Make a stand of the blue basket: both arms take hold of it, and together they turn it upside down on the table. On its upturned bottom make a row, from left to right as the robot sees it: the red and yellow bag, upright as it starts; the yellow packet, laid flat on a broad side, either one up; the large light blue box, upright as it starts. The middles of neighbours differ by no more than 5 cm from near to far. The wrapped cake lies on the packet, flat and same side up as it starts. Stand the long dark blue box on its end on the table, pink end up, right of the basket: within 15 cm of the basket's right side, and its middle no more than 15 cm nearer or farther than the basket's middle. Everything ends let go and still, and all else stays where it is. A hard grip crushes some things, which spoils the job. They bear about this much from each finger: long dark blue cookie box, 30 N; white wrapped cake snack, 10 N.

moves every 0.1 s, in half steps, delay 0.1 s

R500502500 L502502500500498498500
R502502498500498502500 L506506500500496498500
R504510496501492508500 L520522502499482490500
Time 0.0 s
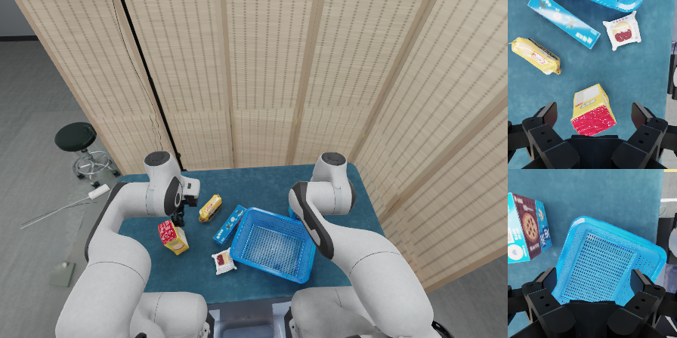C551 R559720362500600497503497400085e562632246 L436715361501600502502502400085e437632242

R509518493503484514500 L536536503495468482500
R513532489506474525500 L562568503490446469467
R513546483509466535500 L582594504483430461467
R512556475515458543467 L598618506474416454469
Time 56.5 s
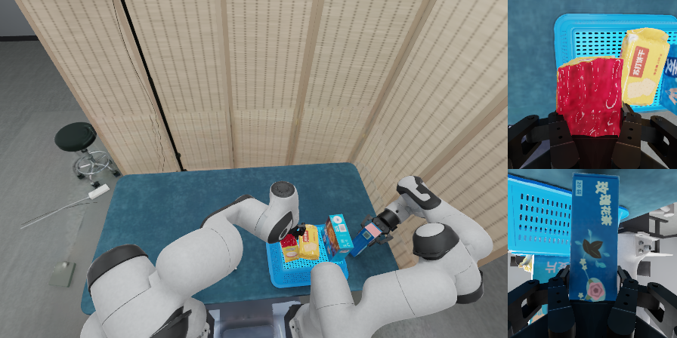C551 R622759354421533448555502417047e631670302 L536734345515599496599485507049e449625269

R520494500501496492500 L480494519511494511490
R512492499500496494500 L481494517511494511490
R506492496 L479494516511496511490
R502492494 L479494516509496511490
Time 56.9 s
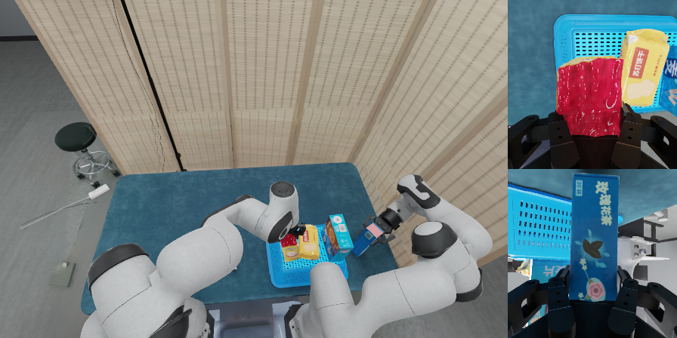C551 R625759355423537447557500418047e631670303 L536734345516599497599485507049e449625270

R498496494 L479494516509496513490
R496498494 L481492515509496511490
R494500494 L485492509508496507490
R494500494 L490490503504498504490
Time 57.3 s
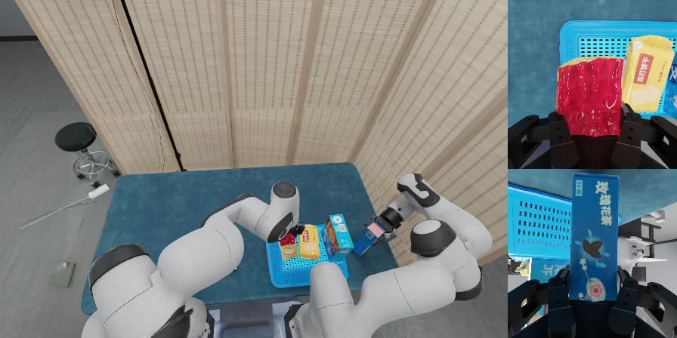C551 R626758354424537447557500418047e630669304 L535734347512599500599488508049e450625269

R494500496 L490492501
R496500498 L492492499
L494494498
L496498496
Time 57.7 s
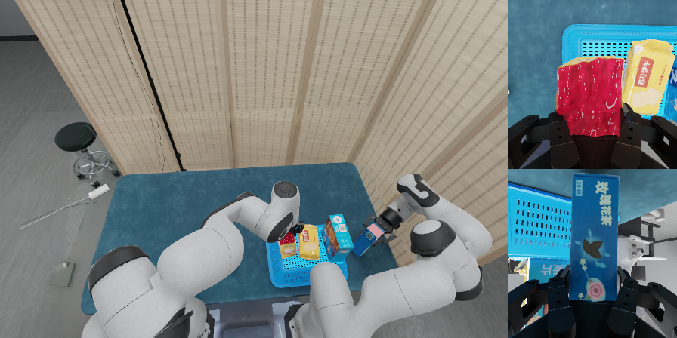C551 R625758354424537446557500418047e630669304 L534734348511599501599489508049e450626269

L496500498
hold
hold
hold
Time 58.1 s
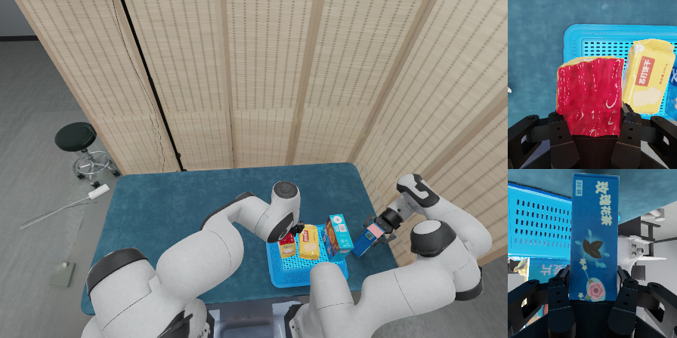C551 R625758354424537446557500418047e630669304 L533733347510599501599490509049e450626268

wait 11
R498504500 L502502500
R498508500 L502504500
R498518500 L502508500
R498528500 L502514500
R500532502 L504514500
R502534502 L506512500
R504530502 L508510501500500498537
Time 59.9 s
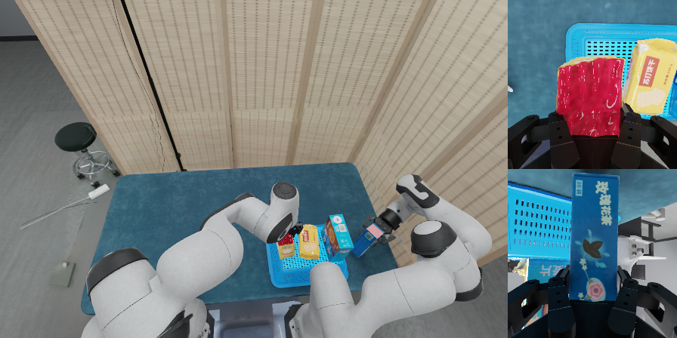C551 R624759353424536446558500418047e631670303 L532734347510600501599490509049e450626268

R504524504 L510506501500500498537
R506520504 L510506501500502498537
R506516506 L508506501500502498529
R506516506 L506508498498502500517
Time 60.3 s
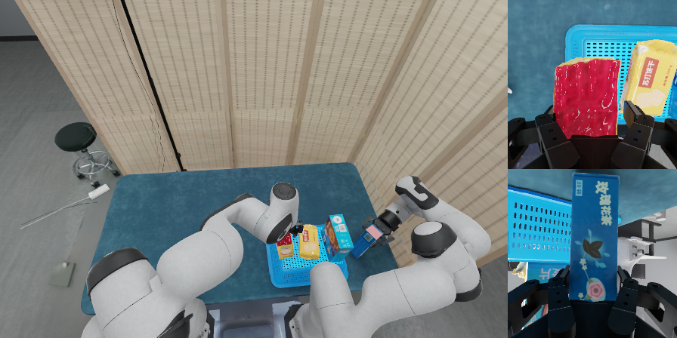C551 R624761353423535446558501418047e631671303 L533734348511599502599489509079e450626268

R506516506 L504508498498500500506
R506514504 L502506498
R504510502
R502506502
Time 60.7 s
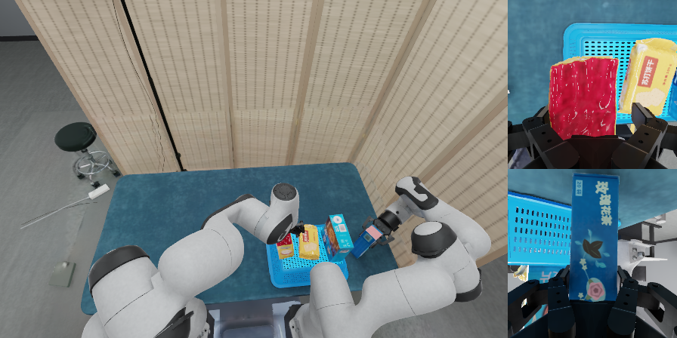C551 R625762353423536447557500418047e631671303 L534736347511599501599489509085e450626269

R502504502
R502504502 L500496502
R502504502 L500496502
R502504502 L500496500
R502504502500500500538 L500496500
R502504502500500500538 L500496502
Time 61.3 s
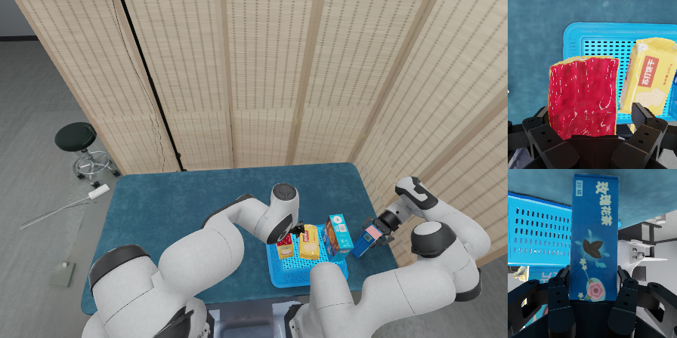C551 R625762354424536447557500418048e631671304 L534736347511599501599489509085e450626269

R502504500500500500537
R500500502500500500525
R500496502500500500513
R500494502
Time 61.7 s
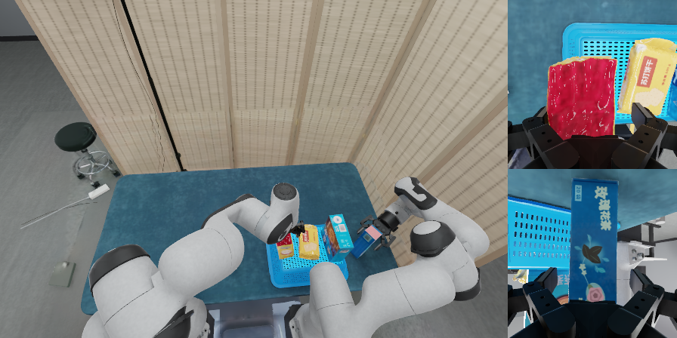C551 R625763354424536447557500418085e631672304 L534735347511599501599489509085e450626269

R500494502
R500494500
R498494500
R498494500
R498494500
R498494498
R498496498
R498496496
R500496496
R502494498 L498488498
R506494502 L496476498
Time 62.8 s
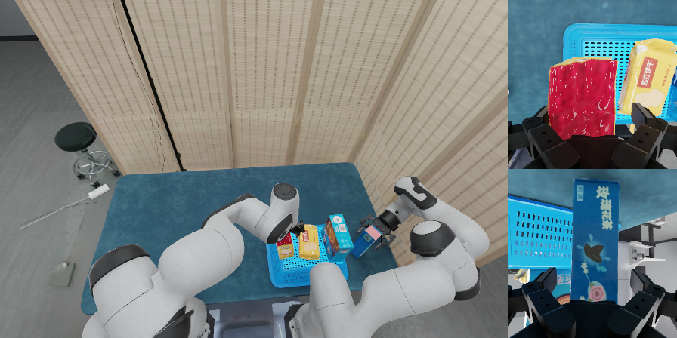C551 R625763354424536446558500418085e631672304 L534735347511599501599489509085e450626269

R523486514 L494448498
R540480527 L490422499
R559472543 L482408499502508498500
R570470554502502500500 L476406496502516498500
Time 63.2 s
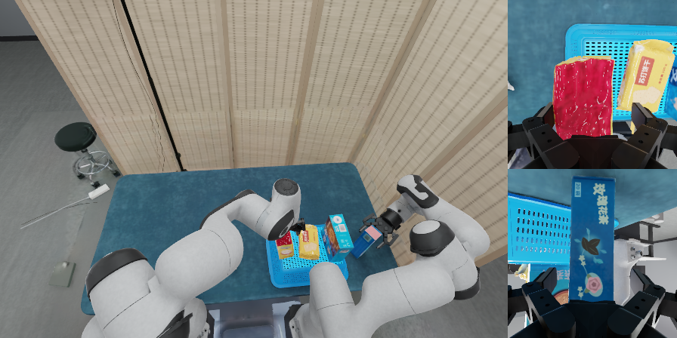C551 R629759356424537446557499418085e631672306 L533728348509600500599491509085e449626266

R568472553507502492500 L465428489502538496500
R563474547511502487500 L455452484502558496500
R549466534518500475500 L439478481500586494500
R540454521525498464500 L425494478500606494500
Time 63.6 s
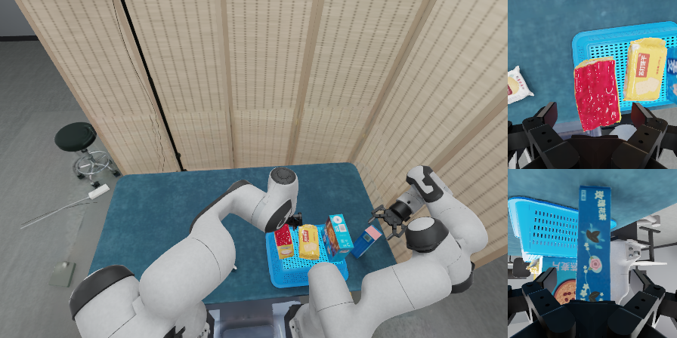C551 R638754363425543449556499417085e630672308 L526718349508600500599492486085e446626260

R535436513536498451500 L412514477501622492500
R532420503541496439500 L404524474501630490500
R527414488541496437500 L398548474501634488500
R522418476537494437500 L396566472503636488500
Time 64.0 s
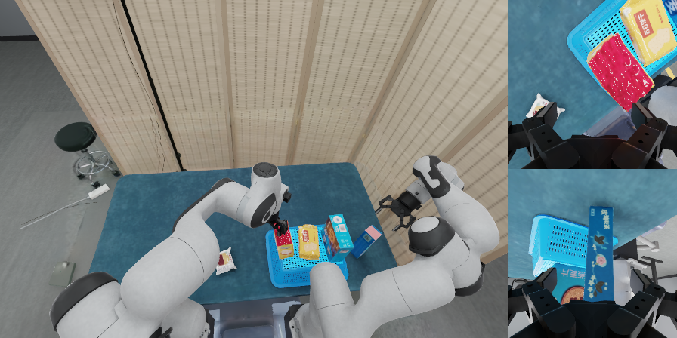C551 R644743370438569462555503416085e624659302 L513720348509599493571489430085e440626258

R512440469528494446500 L396594472503638486500
R506460470522496456500 L400614474503638484500
R498484474514498471500 L404630476504638480500
R494498479511500483500 L404638476504638478500
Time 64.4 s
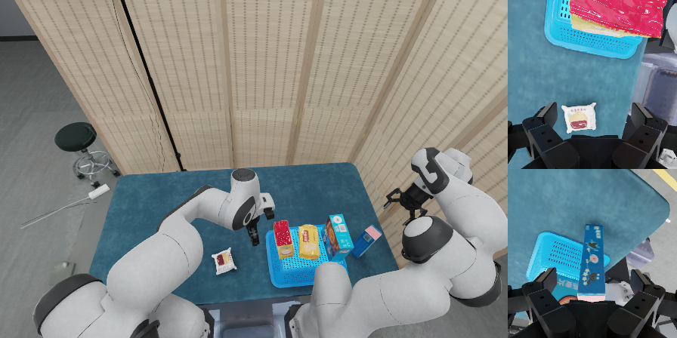C551 R648733368459586470557499418085e611642294 L497733347507599487510487401085e435626260

R489508487509502493500 L405644479502638476500
R489510491506502498500 L407648481502640476500
R488510495506502502500 L411652483500636474500
R488508497506502502500 L413654485500634474500
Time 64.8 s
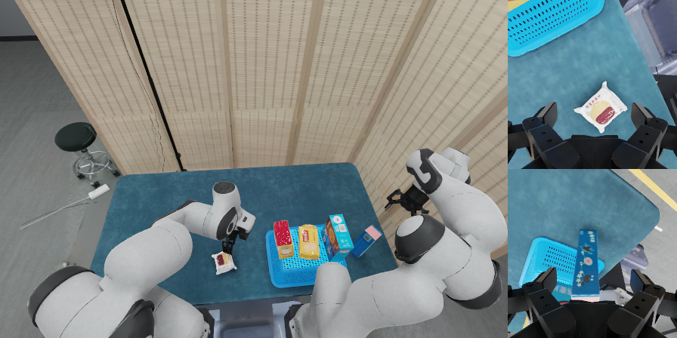C551 R648733366463588470558497419085e606638293 L482752345508598483445490417085e433625267

R490506499506502502500 L425650486498618478500
R490506499506504502500 L435646487500602480500e547500636
R490504497506502502500 L455624490499572486500
R494500496 L475602492499548492500
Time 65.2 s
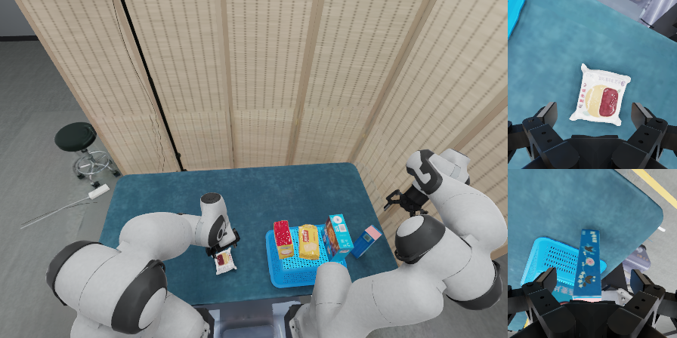C551 R647734367462588472557499418085e606638293 L471769344508597479412497453085e435624279

R496498496 L492570493498526494500
R498496498 L506544496498512494500
L512524499500506494500
L512512503500502494500
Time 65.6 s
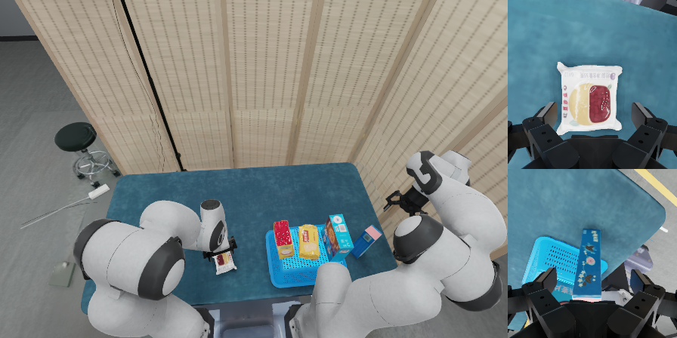C551 R647733366462588473557500418085e604637292 L467779342505597477406497467085e440625290

L512508503503500492500
L510510503501500492500
L508510501500500494500
L506510500
